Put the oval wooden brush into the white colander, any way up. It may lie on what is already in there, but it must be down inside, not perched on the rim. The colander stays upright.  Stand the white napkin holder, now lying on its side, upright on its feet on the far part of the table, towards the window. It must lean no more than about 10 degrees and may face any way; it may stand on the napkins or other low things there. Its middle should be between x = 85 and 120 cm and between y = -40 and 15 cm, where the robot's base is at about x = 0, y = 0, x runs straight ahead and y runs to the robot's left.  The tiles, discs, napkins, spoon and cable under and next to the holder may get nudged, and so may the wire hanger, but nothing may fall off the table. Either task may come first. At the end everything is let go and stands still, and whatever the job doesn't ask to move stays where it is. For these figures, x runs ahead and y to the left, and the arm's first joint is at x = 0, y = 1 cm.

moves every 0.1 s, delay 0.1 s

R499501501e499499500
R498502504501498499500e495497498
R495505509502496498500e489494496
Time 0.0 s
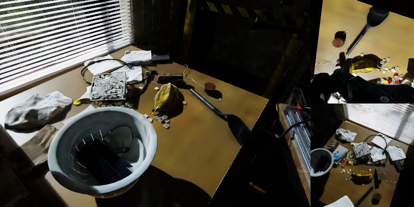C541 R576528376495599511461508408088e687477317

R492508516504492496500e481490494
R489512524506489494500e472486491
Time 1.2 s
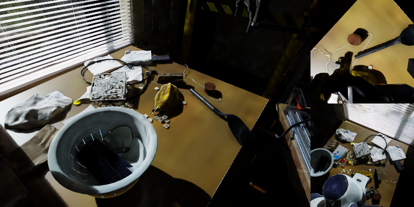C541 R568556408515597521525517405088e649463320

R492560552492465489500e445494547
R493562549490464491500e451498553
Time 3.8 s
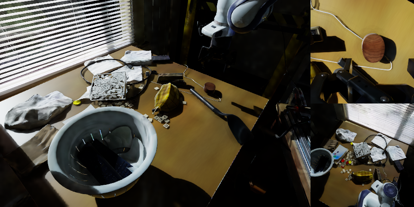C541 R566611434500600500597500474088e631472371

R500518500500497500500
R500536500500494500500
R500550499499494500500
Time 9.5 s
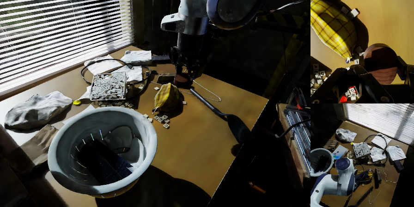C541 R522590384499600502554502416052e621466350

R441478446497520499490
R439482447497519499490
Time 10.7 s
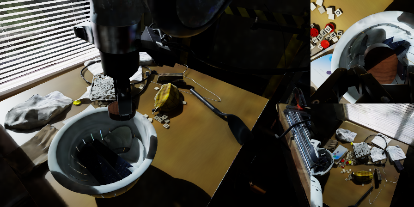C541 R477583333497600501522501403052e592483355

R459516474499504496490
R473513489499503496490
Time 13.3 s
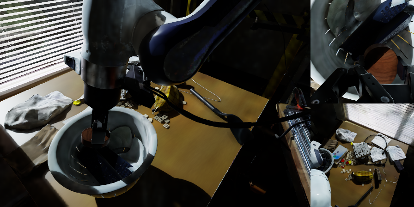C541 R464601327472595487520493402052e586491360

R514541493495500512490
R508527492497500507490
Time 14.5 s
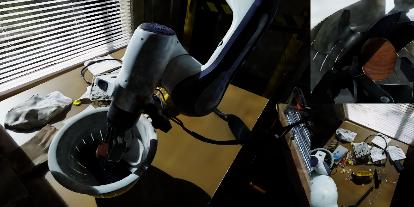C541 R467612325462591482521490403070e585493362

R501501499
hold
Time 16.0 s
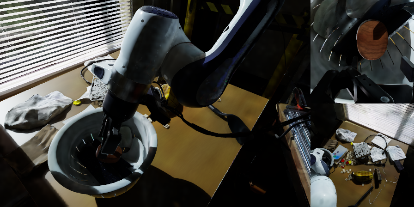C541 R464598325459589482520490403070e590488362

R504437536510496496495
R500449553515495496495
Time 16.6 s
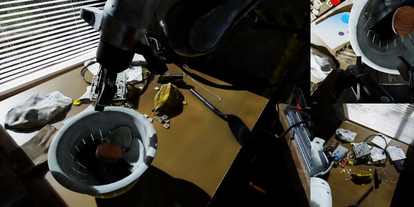C541 R462579353460592504524515404057e597481360

R483512577523492496492
R481519574524492495500
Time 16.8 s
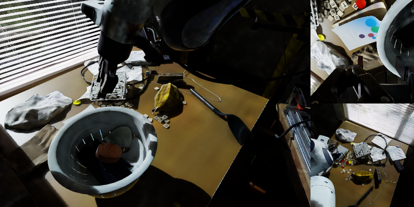C541 R460579362460591512525524406055e596482361

R482533569526491495500
R482543566527491495500
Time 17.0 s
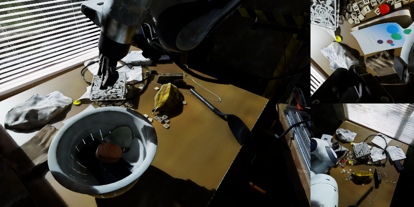C541 R459582373460589523529536411052e594484361

R484555560527492495500
R483562554526493496500
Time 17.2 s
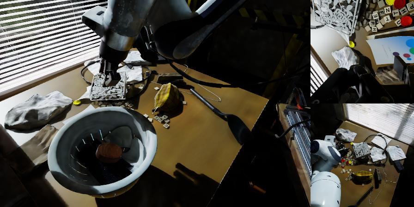C541 R458589384461586534534548419052e590487361

R482566549526493497500
R482568548526493498500
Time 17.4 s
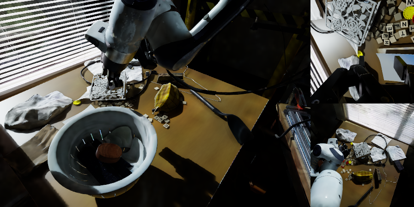C541 R457598391461581545538558428052e585492361

R482563543524494499500
R482557540522495500500
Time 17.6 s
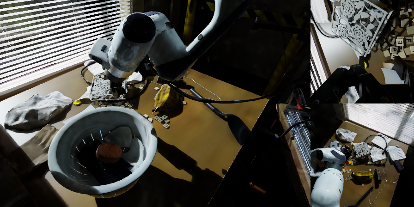C541 R456607398460574554541567438052e580498360

R483538527514497500500
R485521516508498501500
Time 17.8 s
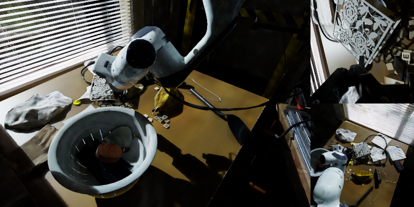C541 R455615403459569559543572445052e576503360

R487508508504500501500
R490501505
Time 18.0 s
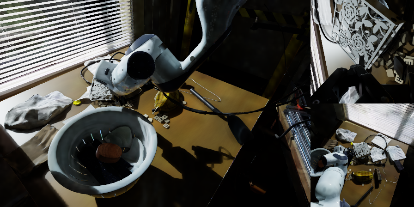C541 R454617404458568560543573447052e575506360

R493501504
R495503504
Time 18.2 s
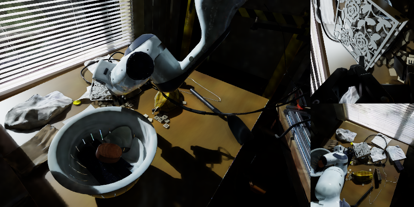C541 R453616404458567560542574447052e574506360

R497505503
R499505503
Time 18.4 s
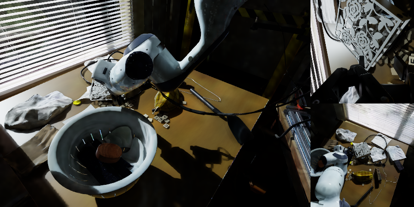C541 R452616404457567561542574447052e574507360

R500504502
hold
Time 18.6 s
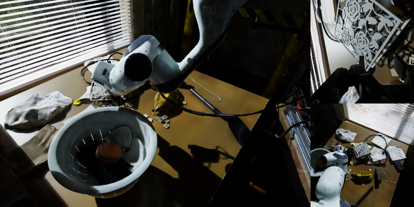C541 R452617405458567561542574448052e574508360

hold
hold
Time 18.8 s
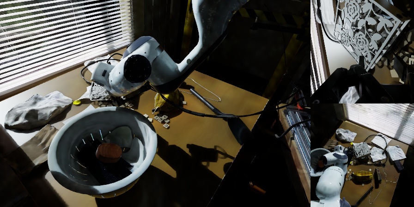C541 R452617405458567562542574448052e573508360

hold
hold
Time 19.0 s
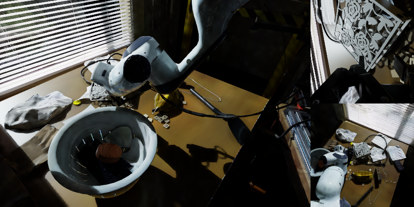C541 R452617405458567562542574448052e573508360

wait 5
R498505506500500496500
R495512512500500494500
R492517517500500491500
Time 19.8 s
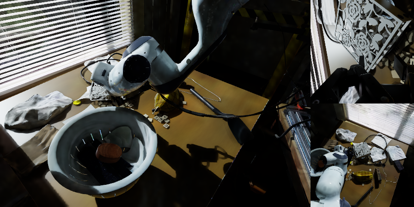C541 R452617406459567563542574448052e573509360

R489523519499500491500
R487524519499500493500
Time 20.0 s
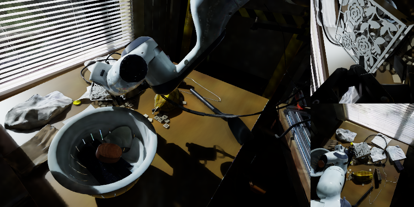C541 R451619409463568564546573449052e572512361

R485522518499499495500
R485519517500499497500
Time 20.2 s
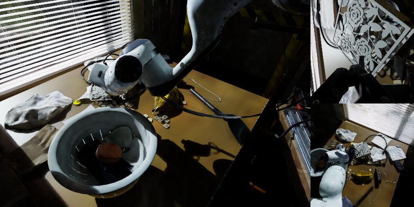C541 R450621411464568564547573449052e571515361

R486516516
R486514515500499500500
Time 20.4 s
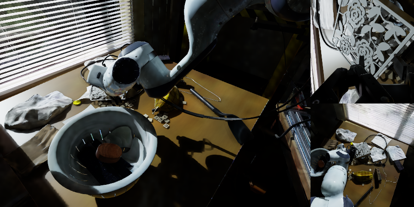C541 R449623413464567565547573450052e570518362

R487513515501499500500
R490511512
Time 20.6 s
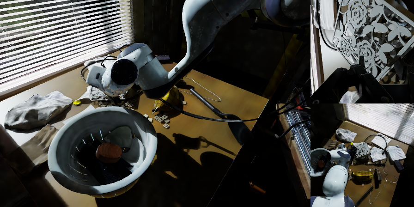C541 R447624415464567565546573450052e569521362

R492508509
R494506506
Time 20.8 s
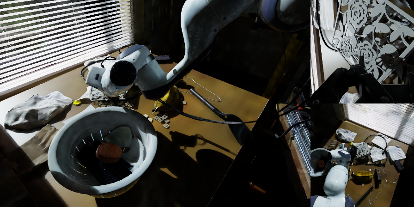C541 R446626416464567565546574450052e569523363

R495504505
R496503504
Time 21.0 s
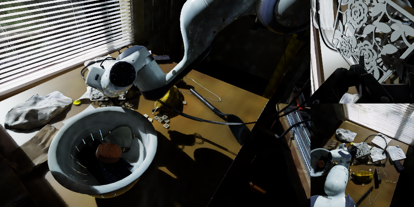C541 R446626416464566565546574450052e569524363

R497503504
R498504503
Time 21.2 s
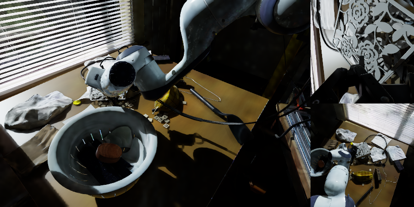C541 R446626416464566565547574451052e569524363

R499503502
R499502501
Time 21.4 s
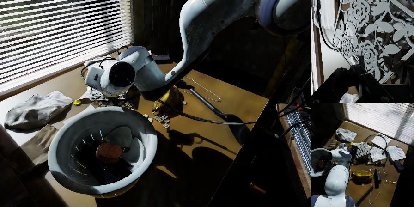C541 R445626417464566566547574452052e568525363

hold
hold
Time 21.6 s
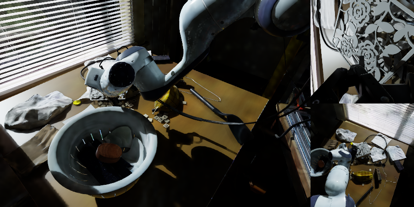C541 R445626417464566566548574452052e568525363

hold
hold
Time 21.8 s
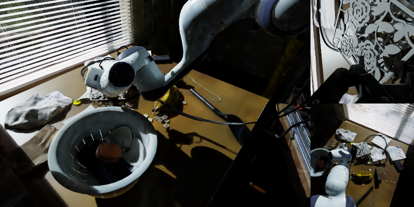C541 R445626417464566566548574452052e568525363

R497489504499500500460
R494477508499500500460
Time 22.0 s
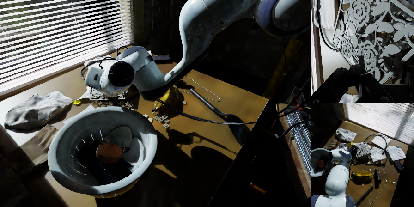C541 R445626417464567565548573451049e568525363

R490465514499500500460
R488456517500500501463
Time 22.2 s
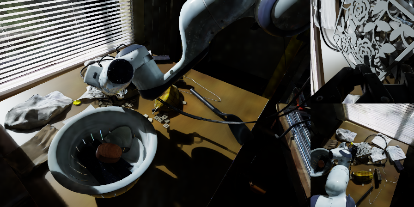C541 R444623419464567565548573451027e569525364

R486451520500500500473
R487452521500500499480
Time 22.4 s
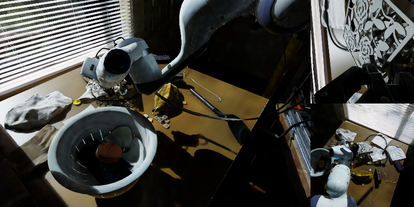C541 R440615422462566565547574452015e569524365

R490452519499501500486
R491452517498502501493
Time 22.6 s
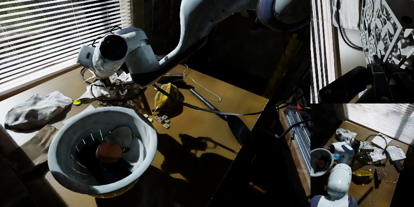C541 R438607427461566565546574452004e570524366

R498445507496504504500
R503433499495505508500
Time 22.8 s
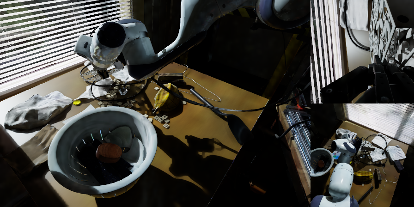C541 R436602429461567563544574449003e571523367

R501430493491508517500
R500433488487511524497
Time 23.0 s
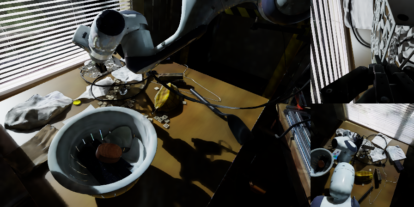C541 R435593430458567562538575445003e572520368

R498451485484513530497
R496469484481514533497
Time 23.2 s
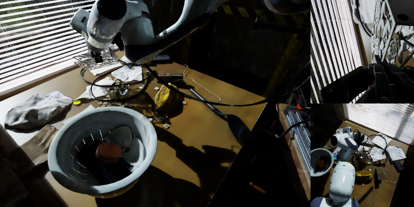C541 R433584429452565559524575438003e574516369

R494483485481514533497
R492489487482514533497
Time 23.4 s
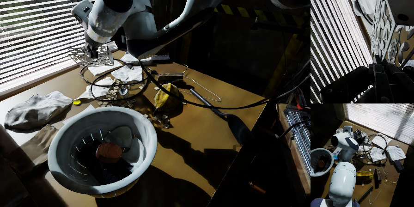C541 R431582428445562556507570429003e575514369

R490491489483514531497
R487492489484513531497
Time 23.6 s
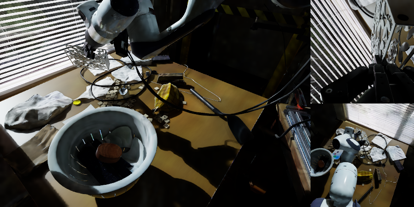C541 R429582427440559554491563423003e575514370

R484493489486512529497
R480493489487511529497
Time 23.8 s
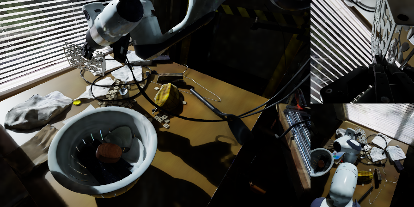C541 R428582426436555554478554419003e575515369

R478492491487511528497
R476492491488510528497
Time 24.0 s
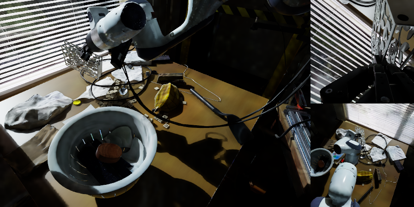C541 R426583425432549554464542416003e573518368

R475492492488510529497
R474492493488510529497
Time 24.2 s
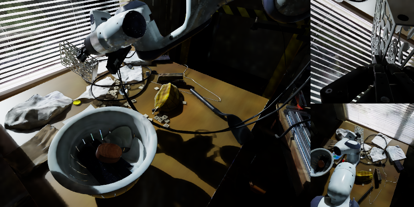C541 R424584424430545555457534416003e572520367

R473493493487510530497
R472493493487510530497
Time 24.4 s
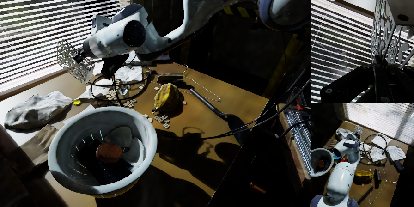C541 R421585423426539555448518417003e570525366

R478491496492507523497
R484488498497505516497
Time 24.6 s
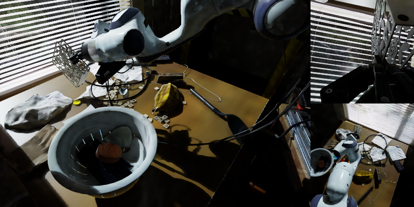C541 R418587422425536555444509418003e568529365

R489485500500503510497
R492482501501502507497
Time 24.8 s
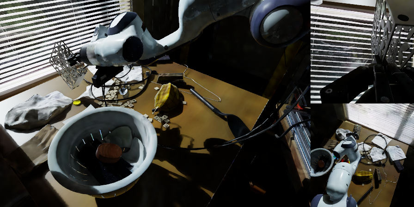C541 R417587422424534555443506418003e568530365

R493482501502502505497
R494483501502502505497
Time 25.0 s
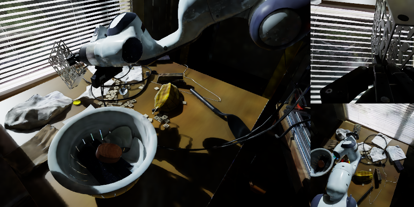C541 R417585422424533556442505418003e568531365

R496487500502501504497
R497492499501501503497
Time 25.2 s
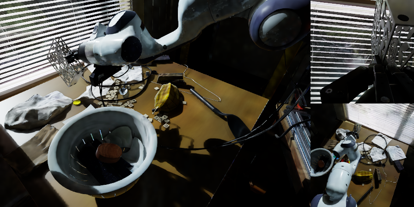C541 R416583422423530557442505419003e568531364

R499497499
hold
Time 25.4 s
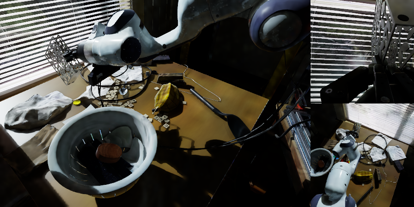C541 R415582422423529557442505419003e568531364

R502501501
R502502501
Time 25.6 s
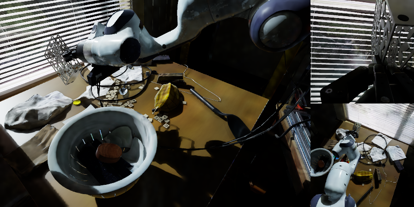C541 R415582422423529557441505419003e567531364

R502502501
R501502500
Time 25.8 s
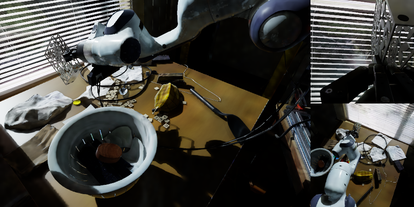C541 R415582422423529557441505419003e567531364

R501502500
R501502499
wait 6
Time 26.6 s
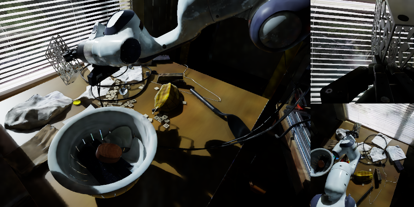C541 R416583422423529557441505419003e567531364

hold
hold
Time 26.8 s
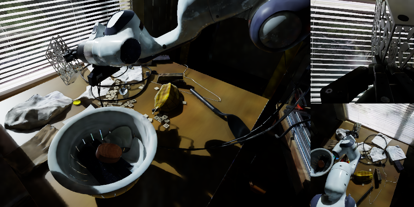C541 R416584422423530557442505419003e567531364

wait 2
R501511500
R501522501
R501531501
R500536502
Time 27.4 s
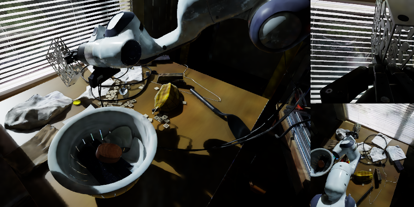C541 R416587421424530557442505419003e567532364

R498530502
R496522502
